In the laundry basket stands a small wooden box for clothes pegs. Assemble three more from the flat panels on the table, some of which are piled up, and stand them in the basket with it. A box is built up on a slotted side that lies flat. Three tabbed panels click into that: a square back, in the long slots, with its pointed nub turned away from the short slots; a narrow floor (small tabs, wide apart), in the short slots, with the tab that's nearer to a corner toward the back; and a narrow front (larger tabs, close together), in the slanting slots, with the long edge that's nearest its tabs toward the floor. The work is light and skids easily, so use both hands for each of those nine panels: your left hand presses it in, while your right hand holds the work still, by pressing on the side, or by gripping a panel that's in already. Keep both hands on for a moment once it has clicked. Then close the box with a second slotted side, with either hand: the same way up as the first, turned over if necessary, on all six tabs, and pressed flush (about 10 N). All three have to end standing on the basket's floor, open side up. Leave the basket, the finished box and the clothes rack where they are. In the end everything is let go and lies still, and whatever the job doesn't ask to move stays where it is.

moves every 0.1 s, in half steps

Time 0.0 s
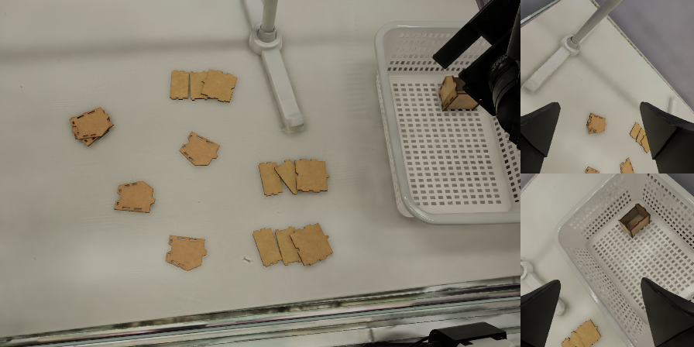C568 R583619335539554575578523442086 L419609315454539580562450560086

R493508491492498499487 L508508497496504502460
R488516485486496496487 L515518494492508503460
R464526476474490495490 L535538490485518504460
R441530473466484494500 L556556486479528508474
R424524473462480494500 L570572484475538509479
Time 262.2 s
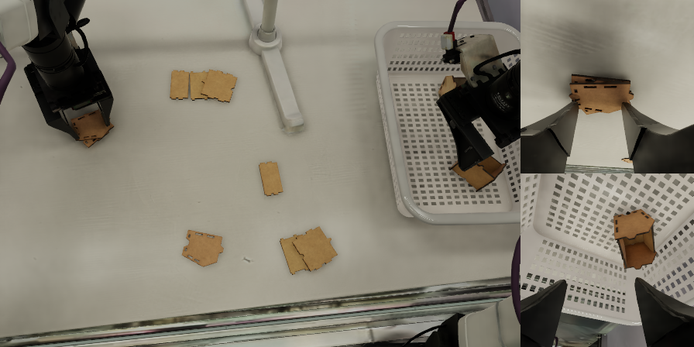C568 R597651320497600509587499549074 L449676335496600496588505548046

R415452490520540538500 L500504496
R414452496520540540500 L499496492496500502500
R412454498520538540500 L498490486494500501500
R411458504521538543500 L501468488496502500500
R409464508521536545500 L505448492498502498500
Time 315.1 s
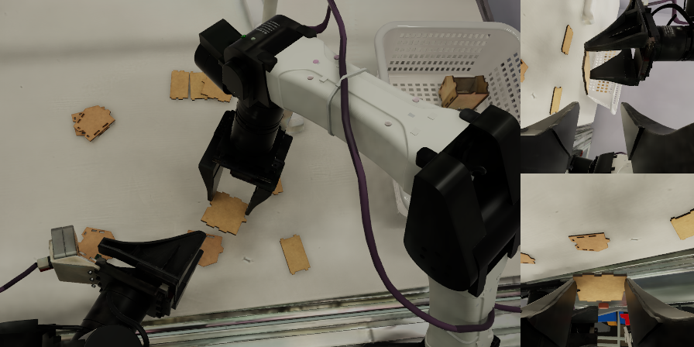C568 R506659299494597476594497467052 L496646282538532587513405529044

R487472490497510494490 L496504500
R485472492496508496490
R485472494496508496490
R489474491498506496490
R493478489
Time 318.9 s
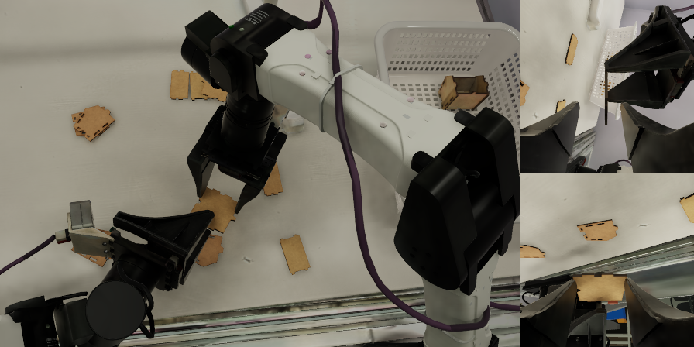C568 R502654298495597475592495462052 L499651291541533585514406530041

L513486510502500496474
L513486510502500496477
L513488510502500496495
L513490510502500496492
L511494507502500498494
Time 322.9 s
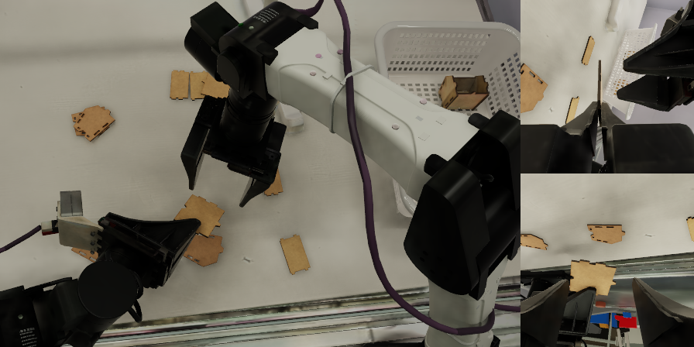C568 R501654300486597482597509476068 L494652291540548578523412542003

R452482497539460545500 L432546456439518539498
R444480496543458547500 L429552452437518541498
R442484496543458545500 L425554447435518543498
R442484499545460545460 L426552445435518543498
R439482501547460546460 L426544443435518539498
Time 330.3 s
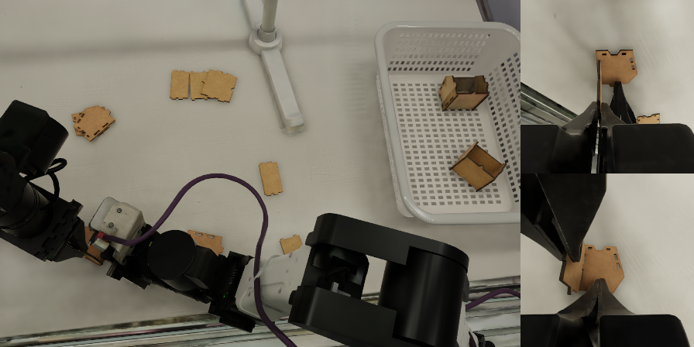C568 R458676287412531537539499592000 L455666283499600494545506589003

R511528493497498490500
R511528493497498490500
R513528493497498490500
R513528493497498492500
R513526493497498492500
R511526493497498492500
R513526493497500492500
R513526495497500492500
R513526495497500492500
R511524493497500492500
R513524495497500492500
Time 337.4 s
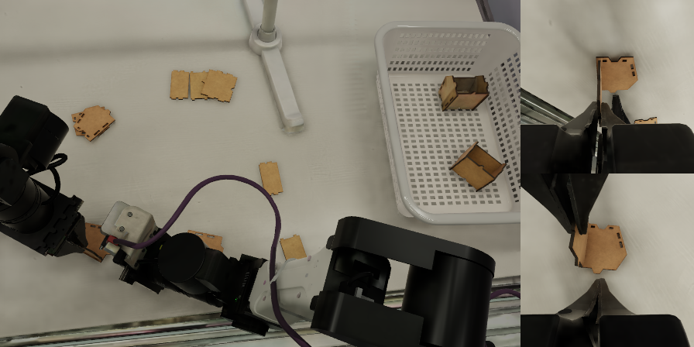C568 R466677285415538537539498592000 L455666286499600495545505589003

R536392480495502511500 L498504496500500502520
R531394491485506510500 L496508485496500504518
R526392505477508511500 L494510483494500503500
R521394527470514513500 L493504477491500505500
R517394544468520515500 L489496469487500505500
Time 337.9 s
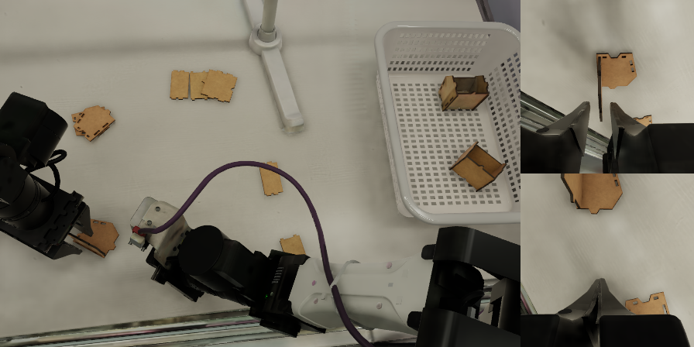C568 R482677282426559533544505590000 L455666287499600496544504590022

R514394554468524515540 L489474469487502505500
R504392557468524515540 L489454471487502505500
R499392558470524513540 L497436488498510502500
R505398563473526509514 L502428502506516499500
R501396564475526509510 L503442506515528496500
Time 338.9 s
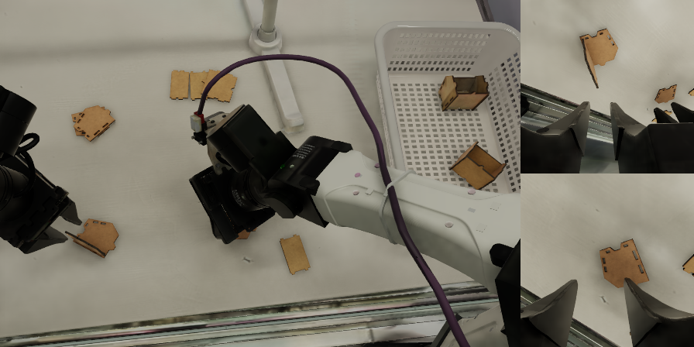C568 R507672296464592517579520558050 L455651287504599514565487575022

R508444575487530494500 L505504509534554498500
R509444580491530493500 L507502513536554498500
R511446584495532491500 L508502517538554500500
R514450588497532488500 L510500519538554500500
R516454590500532484500 L510500521540552502500
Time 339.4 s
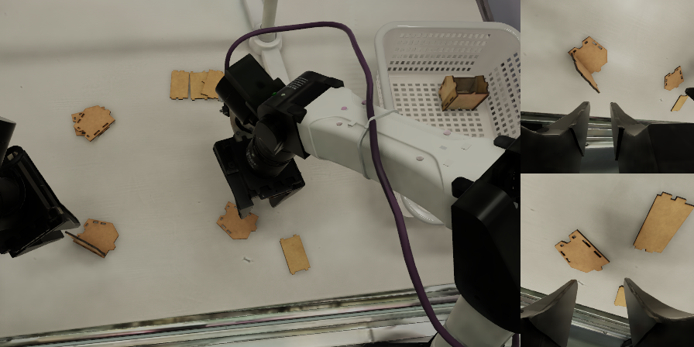C568 R517671303487599501591512540050 L454651287510594533582473550022

R522458595502532480500 L512498521542552505500
R517464599510532483500 L512498521542548505500
R509468598513528487500 L512498519540544506500
R498470588521522494500 L512498517532536506500
R484476585526516503500 L512500515524530505500
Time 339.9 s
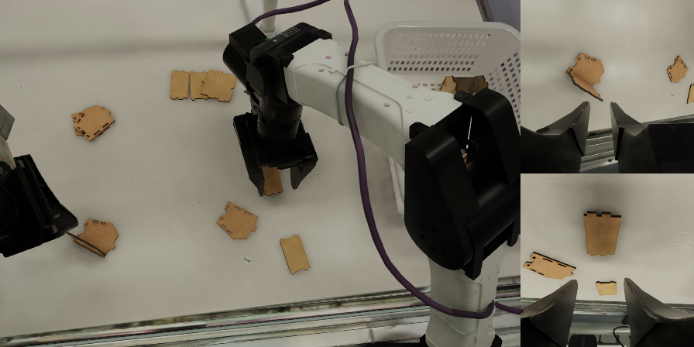C568 R524671310506599490597497526050 L454651288515586548591469528022

R477480580529512507500 L513500513518524502500
R469482583533510512500 L513504510514522502500
R464484587535510514500 L513504508512518501500
R462480584534508516500 L513504508510516499500
R463480580534508518500 L513504508508514499500
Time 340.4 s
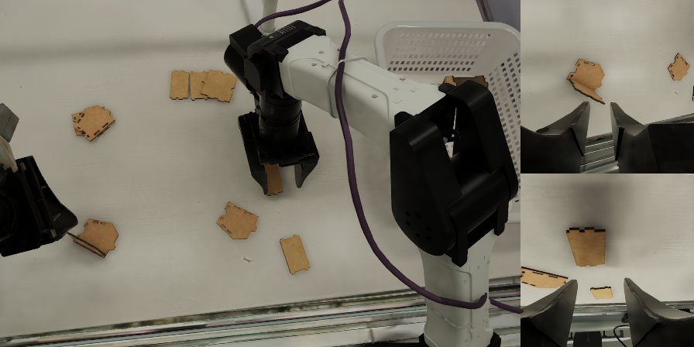C568 R527674312512599487597492523050 L453651288517583552593469519022

R461482576534506518500 L513504506508512499500
R462484572534506518500 L513504506506512499500
R462484572534504518500 L513504506506510499500
R462484570534504518500 L511502505504510498500
R462482570534504518500 L510500503504506498500
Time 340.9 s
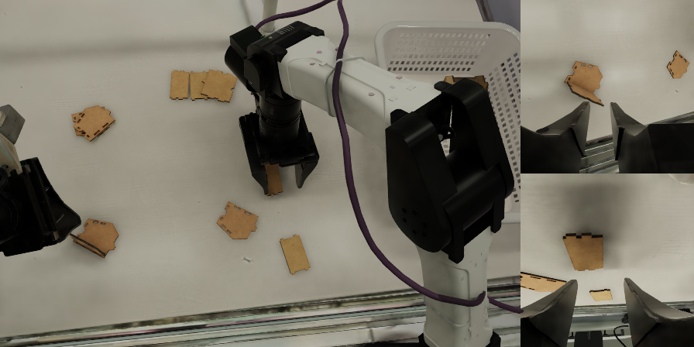C568 R527675312512598486597491522050 L454651289519582554594468514022

R460482570534504518500 L506500503
R460480572534504520500
R460480572534504520500
R460478572536504520500
R460478572536504520500
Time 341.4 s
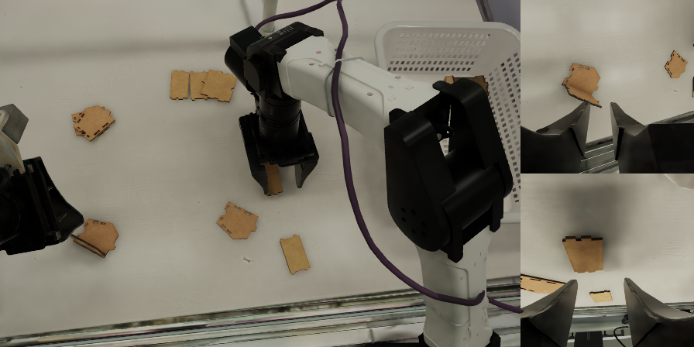C568 R527676313512598487597491522050 L455651289521581555594468512022

R460478568534504520500
R463476562532504518500
R468476553526502517500
R473476541521502512500
R481482528515500510500
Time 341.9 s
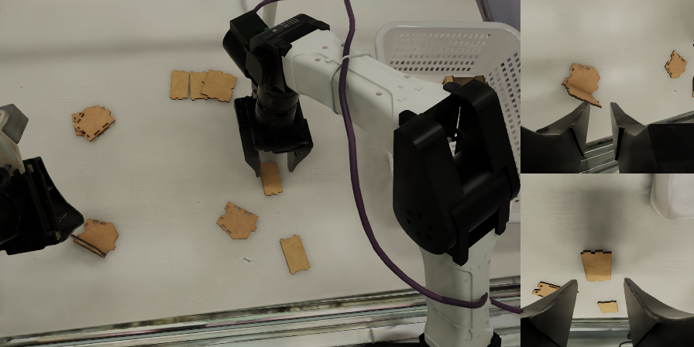C568 R523673320506600499598495519050 L455651289521581555594468512022

R490494513508500505500
R498504502
R503508494
R505508491
R505508491
R505508491
R505508491
R503508492
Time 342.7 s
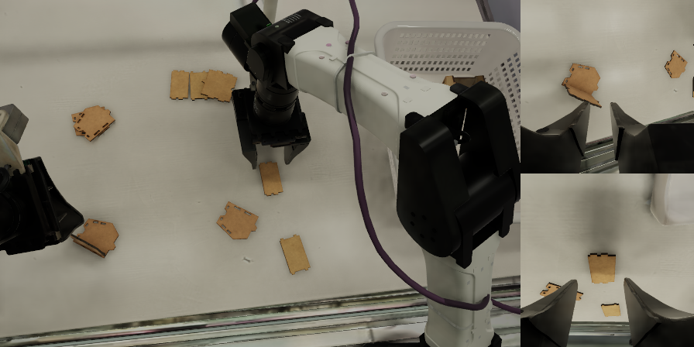C568 R522672322503600503598496519051 L455651289521581555594468512022

R503506492
R502504496
R500504496
R500506498
R498508500500500500500
R498516500
R498522500
R498528502
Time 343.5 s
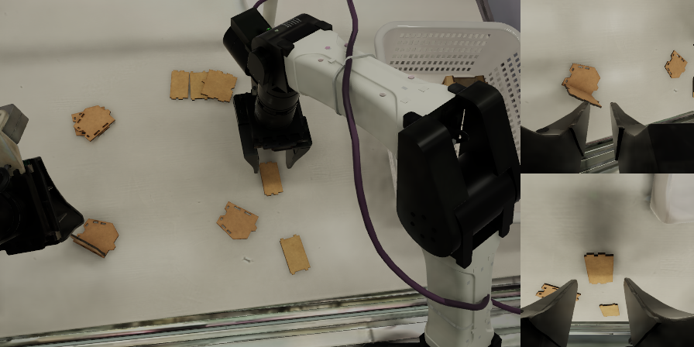C568 R523674321505600501598495519051 L455651289521581555594468512022

R496532504
R496536504
R496536502
R498534502
R498530502498500500500
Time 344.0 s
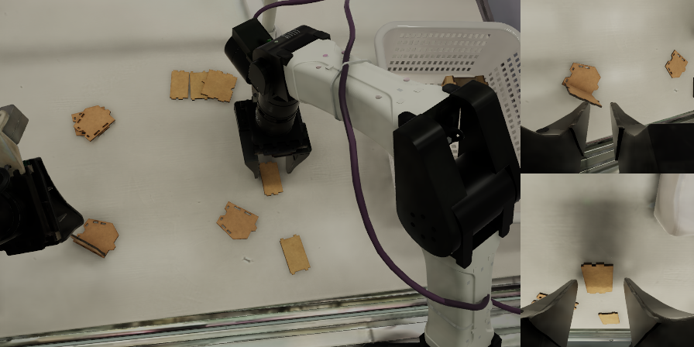C568 R523677320504600501598496519051 L455651289521581554594468512022

R498524504
R496522504
R498520502498500500493
R498518502498500500493
R498518502498500500494
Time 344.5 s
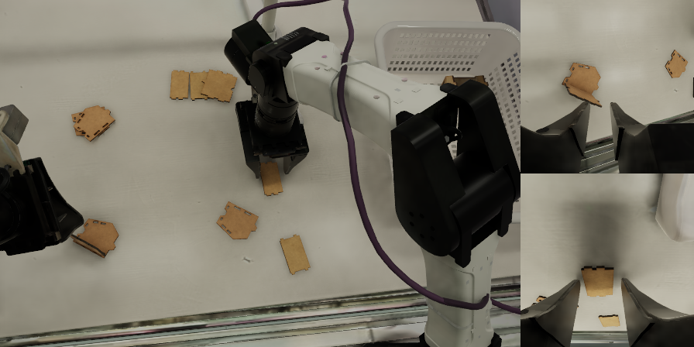C568 R523678320504600502598496519045 L455651289521581554594468512022

R498518502
R498516500
R498512500
R498512500498500500495
R498512500498500500495
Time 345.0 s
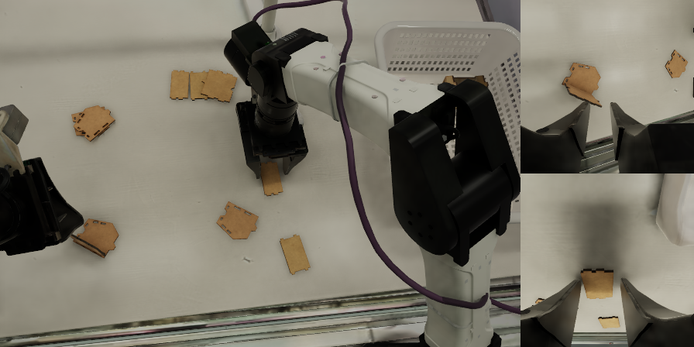C568 R523679321505600502598495519042 L455651289521581554594468512022

R498512500498500500493
R496512500
R496512500498500500494
R496512500
R496512500498500502493 L506496505503492494523
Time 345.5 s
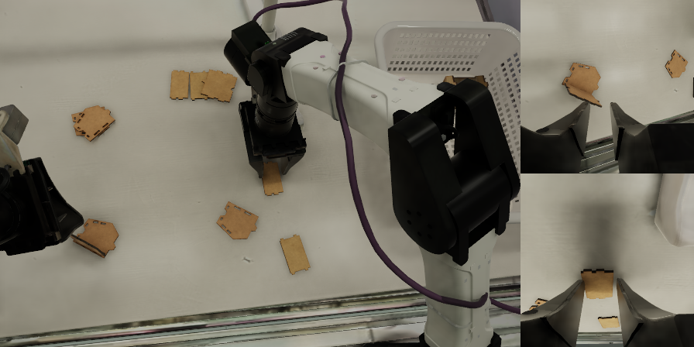C568 R523679321505600501598495519035 L455651289521581554594468513025

R496512500498500502495 L511492509503484488523
R496512500498500500487 L523490511508474479516
R498512500500500500489 L532482516515464470500
R498512500500500500491 L544478517522460462500
R498512500500500500492 L552472520525456457500
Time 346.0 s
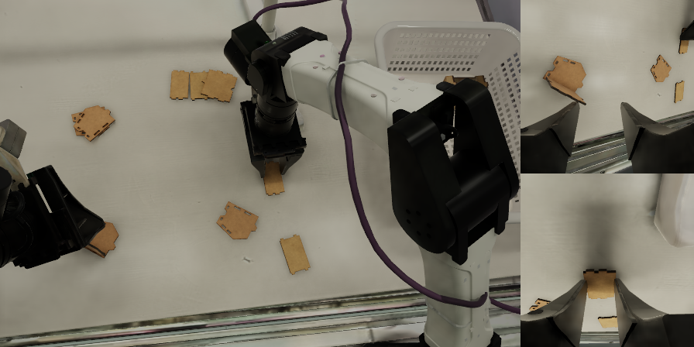C568 R523679321505600501598495519030 L461652287524577559587456522044

R498506496498500500492 L556468522526456451500
R501502492496500500490 L556464524526454449500
R500486486494504499490 L556462524526454445500
R500470480490508499490 L556458524527454443500
R489450471488518501490 L558452525525456438500
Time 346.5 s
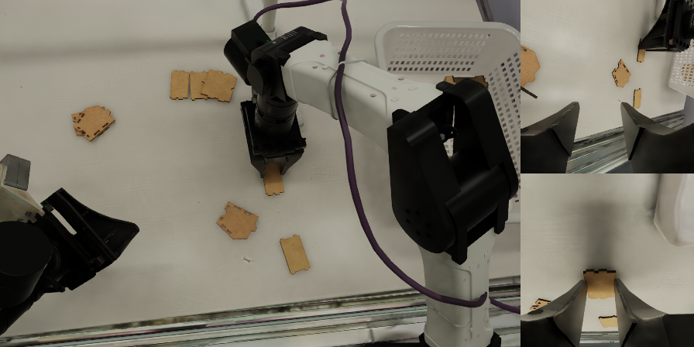C568 R523679320505600500598495517030 L473651285531564570569433529044

R478432463486526502490 L556448524525456436500
R463418452485538504490 L558444523523458434500
R452412444483544506490 L558446519522460432500
R441410431481548506490 L559448517520462432500
R438404423479550506490 L557446514518462430500
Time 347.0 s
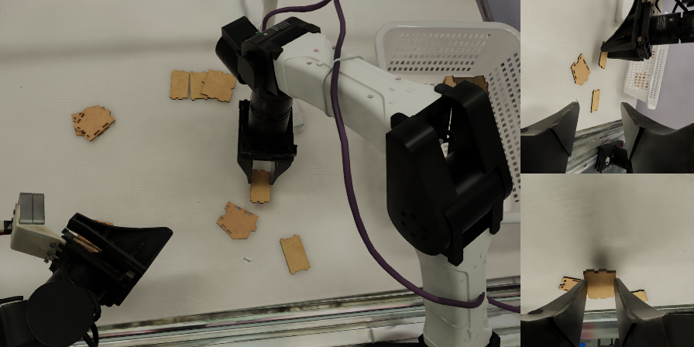C568 R517673313504599489600495496030 L486648283538547580541414531044

R438402425481550506490 L553452510515468437500
R445402431481548506490 L545458509512472445500
R454404441485542504490 L533464510511478453500
R466410458491530505490 L519464512510482463500
R472414463495524508490 L511470509507486473500
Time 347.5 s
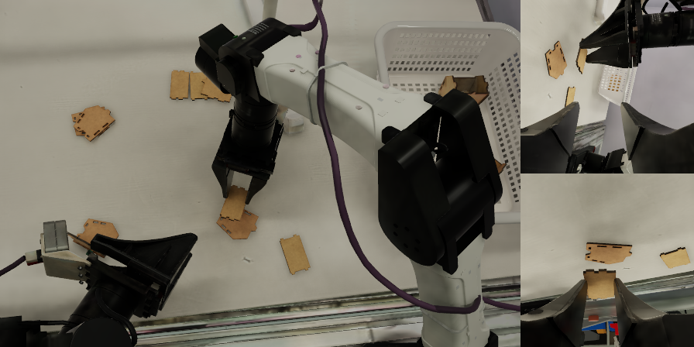C568 R508668304501597477596492473030 L493647282539537585520407531044

R476416467497518508490 L509474507506488481500
R476418467499516508490 L508484505506492487500
R478420467499514508490 L508492505505494492500
R479422469501512508490 L506496505505494494500
R483424474501508508490 L504496504503494494500
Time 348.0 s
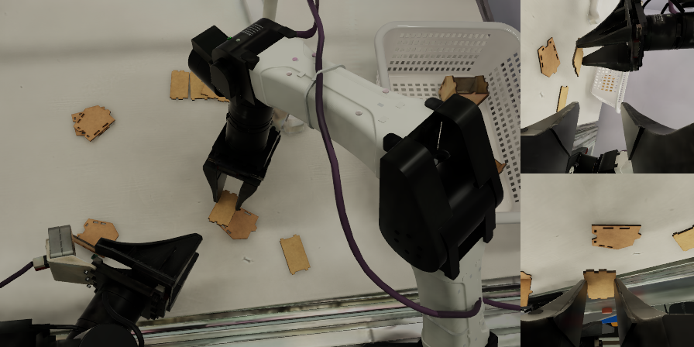C568 R505665301499597474593491464030 L495647282539534586516406530044

R483424474501506508490 L502492504503494494500
R483424474503504508490 L497492506502494496500
R485426474503504508490 L497492506504496496500
R489430477503502508490 L498492504
R492432481503502508490 L497492506
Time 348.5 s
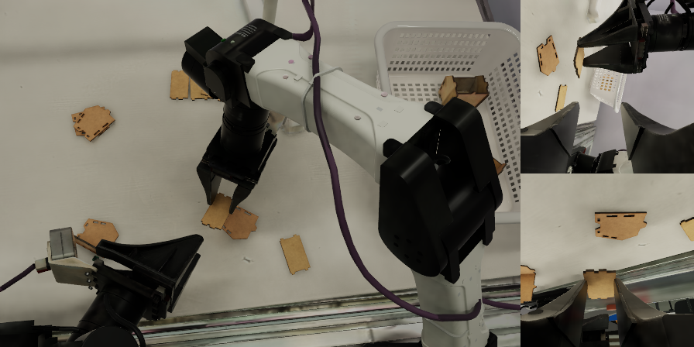C568 R503663299499596473592491462030 L496647281539534586514406530044

R496432485505500509490 L497492506
R496434485505500509490 L497492506
R496434485505500509490 L497494506
R495438487505500509490 L497496506
R497454492503500506490 L498498504
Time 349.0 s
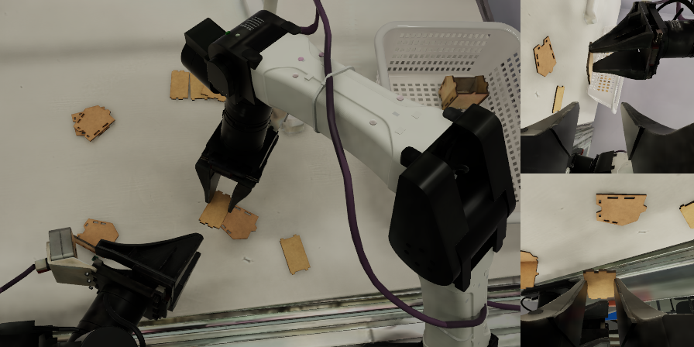C568 R502656298496597475592494462030 L496647282538532587513405529044

R499476494
hold
R502512498
R500512500
R500512500
R500512500
R500512500
R500512500
R500512500
R500512500
R500510502
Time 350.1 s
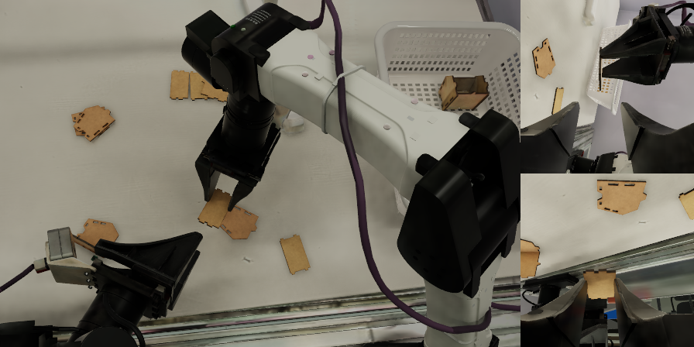C568 R502653298494597475592495461030 L495646282538532587513405529044

R500510502
R500506502
hold
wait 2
L506496501500502498500
L512492503500504496500
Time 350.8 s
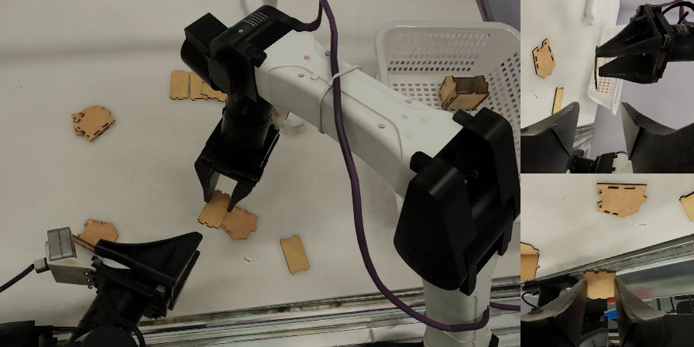C568 R502655298495597475592495461030 L495646282538531587513405529044

L517490512501504494500
L524492517503506492500
L525496529503506492500
L526498533503506492500
L524496535503506492500
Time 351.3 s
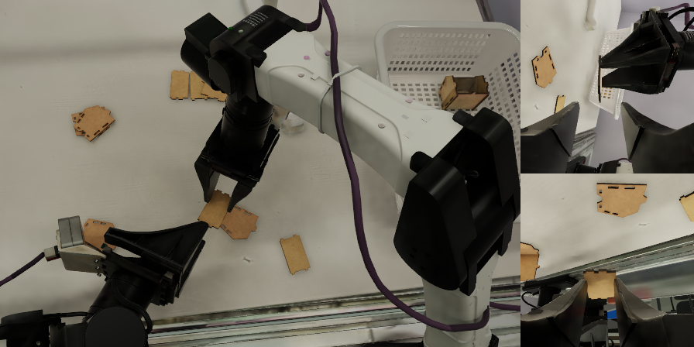C568 R502655298495597475592495461030 L497649286537532587514405529044

L525492529503506492500
L524490523503506492500
L522488519503506492500
L520486518501504494500
L518486516501504494500
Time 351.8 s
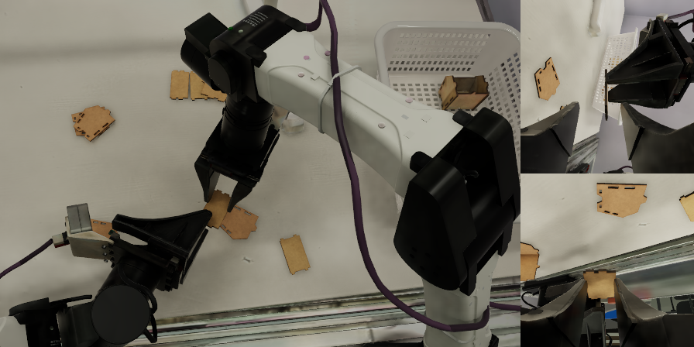C568 R502655298495597475592495461030 L498652291536533587516406529044

L519484512501502494500
L519482510503502492500
L521478508503504492474
L521472508503504488474
L521472508503502488477
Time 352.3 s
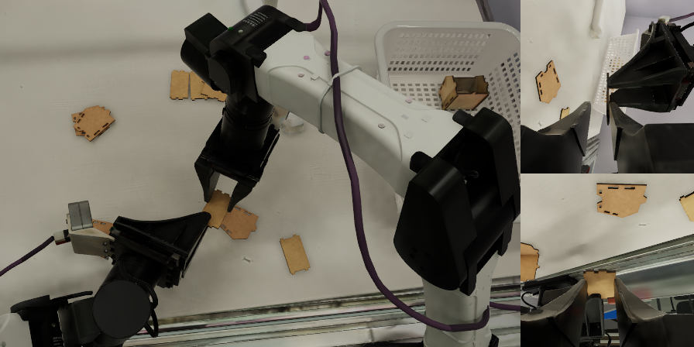C568 R502655298495597475592494461030 L498653292536533587515406529019

L519480506503504490495
L520484504503502492492
L516488504503502494494
L514490504502502496494
L512496503
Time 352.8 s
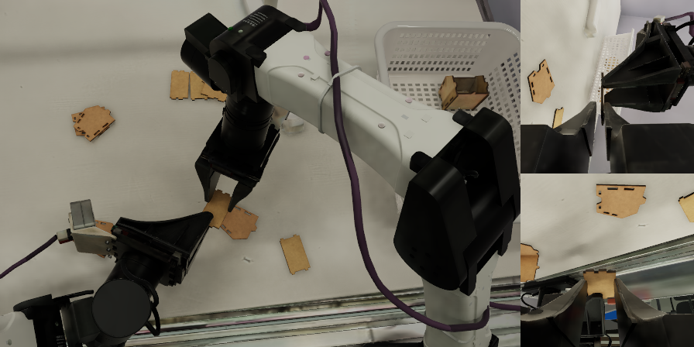C568 R503655298496597475592494462030 L499651293537531588512405528007

L512496501
L510498501
L510498501500504502495
L510498501500504502495
L508502501
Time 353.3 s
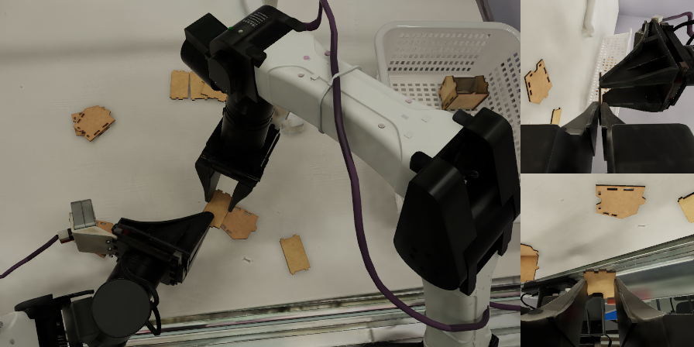C568 R503655298496597475592494462030 L499651293537530588512405528002

L508500501
L508500501
L506500501
L506500499
R496498498 L504500498
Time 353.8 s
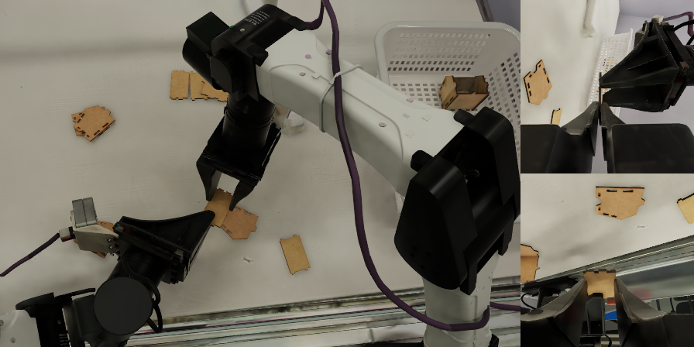C568 R503655298496597475592494462030 L499651293537530588512405528002

R496498496 L504500498
R496498496 L504500498
R496498496 L504500498
R496498496
R496498496
R496498496
R496498496
R496498496
R496498496
R496498496500500502518
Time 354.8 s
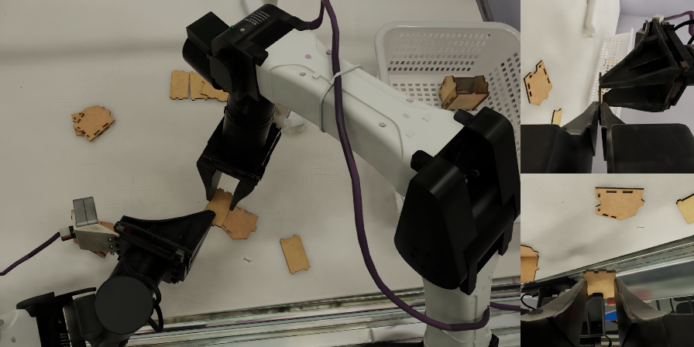C568 R503655298496597475592494462030 L499651293537531588513405528002

R496498496500500502518
R496498496500500502516
L492500501
R503500506 L492498501498494496499
R503500508 L492498503499494494499
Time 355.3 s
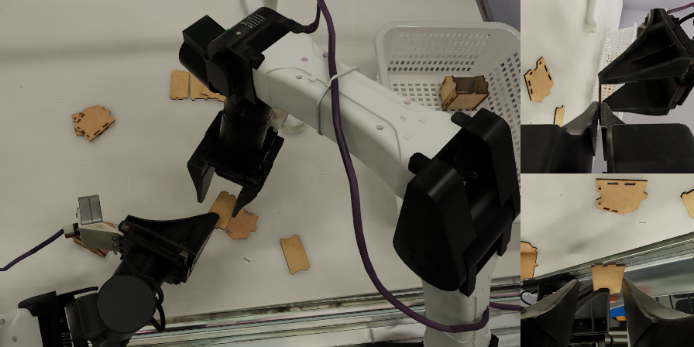C568 R502655297495596473592494462047 L501652293539532586516405527002

R505500509 L492498503499494494499
R511496509502498498500 L491498505499494494499
R515490510500498496500 L492498501500496496499
R511480523506494503500 L490512497496498504499
R506470537509490509500 L487528492491500511499
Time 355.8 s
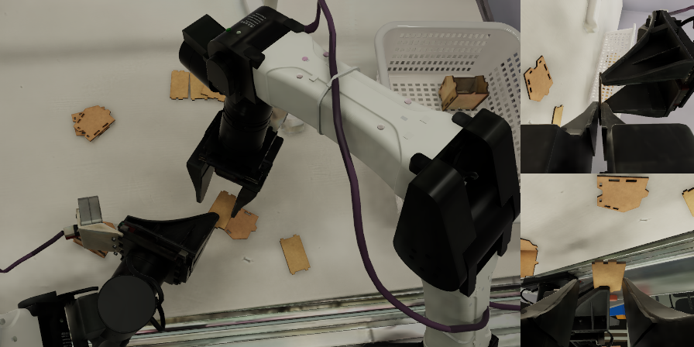C568 R501654297494596474593496462047 L501652293539532586514405529003

R493470542518482518500 L473544487477504522499
R487476541525476525500 L462556480467508528499
R485492524529468527500 L450540478455510527499
R480496514535464532500 L442528479447508524499
R477500505537460532500 L440516481441508524499
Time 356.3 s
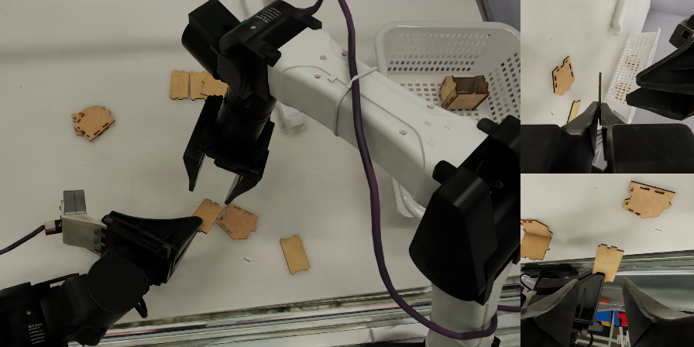C568 R499651300482597482595512473047 L495654292538548579521412543003

R471502505541460533500 L438514477439508523499
R462504502543458533500 L434524475435508527499
R459506503545458533500 L433528468432508529499
R459504507547460533460 L431524468432506529499
R458504511549460534460 L433514466435506527499
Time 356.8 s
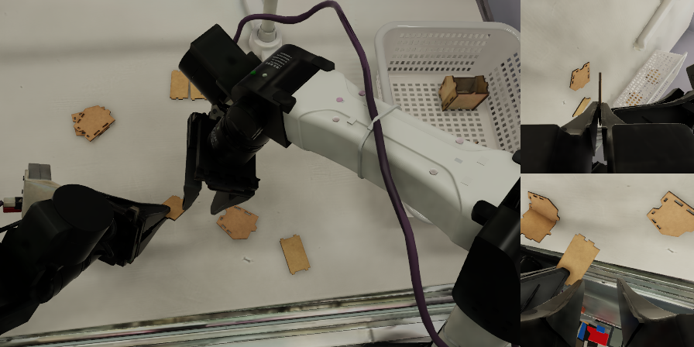C568 R495652295466594494594534501021 L483650295531575558525435571003

R456502513551462534465 L431512466437504525499
R454500513553462534494 L432512464437504525499
R454498513557464533500 L430510464437502527499
R452494515557466533500 L432504464439500527499
R452492517561468531500 L433500466441498526499
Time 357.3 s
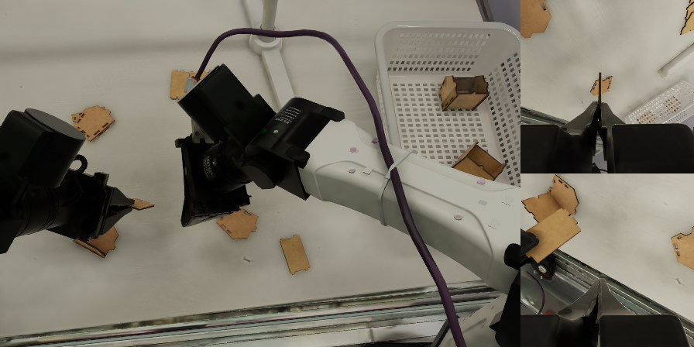C568 R490654291451587504585546527000 L472649296520592534526462589003

R451490523563470531500 L429500466441496526499
R453492523565472529500 L431498470443494526499
R453490525567474530500 L432496474445492526499
R451488527569476530500 L445502484453492521499
R450484529569478530500 L453512491464494516499
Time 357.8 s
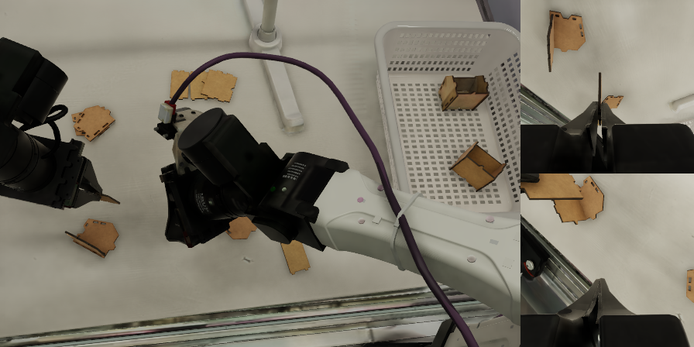C568 R485656287436576514568548555000 L462648299506600507520492598003

R449480528571482530500 L467534492475496511499
R449478528571484530500 L478550496485500508499
R449474528573486530500 L487562489487502505499
R450470529573488532500 L488574481487504505499
R450466531575490533500 L487568474487504505499
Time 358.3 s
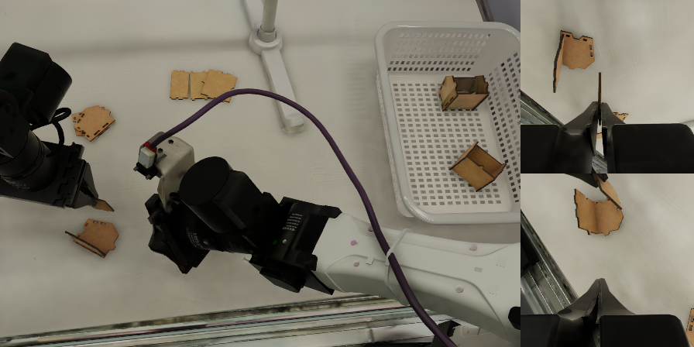C568 R478659284423559523550535579000 L458657299502600497517503599003

R450462529575492533500 L489552477489504505499
R451462527575496533500 L490532483494504503499
R453466523573498530500 L492520485494504503499
R457486523564500525500 L492514485494504503499
R459506524554502520500 L490514483492504503499
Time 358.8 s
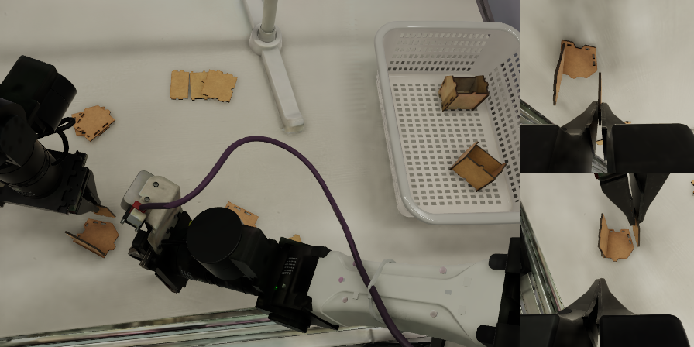C568 R472657281412538530537513592000 L458661299502600497517503598003

R456524533541506513500 L490514481492504503499
R456532537529508509500 L490514481492504503499
R455530543521510508500 L490512483492502503499
R452518547517510510500 L493506487494502503499
R450504547517510512500 L495502491
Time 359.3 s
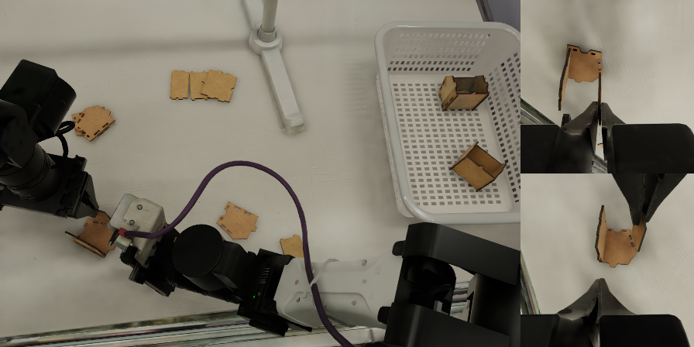C568 R467668282412536531534505594000 L458662297501600494518505598003

R459490546517510514500 L497500494
R467492543515512512500 L499500494
R473496541513512510500 L499500494
R473498543513512508500 L498500496
R473502543511512505500
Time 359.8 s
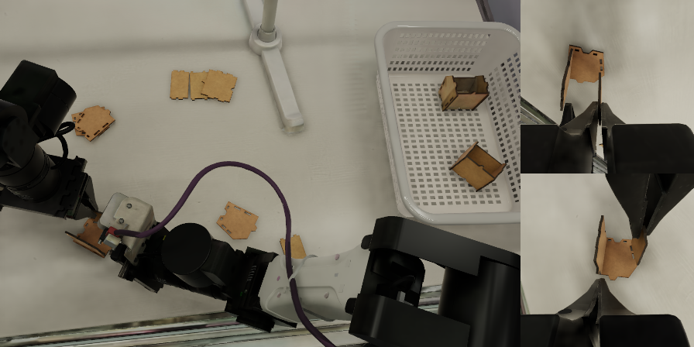C568 R463670283411534531534504594000 L457663297500600493519506598003

R475502543511512505500
R477502542511512505500
R479506542511512505500
R483502540511512505500
R485496541511512505500
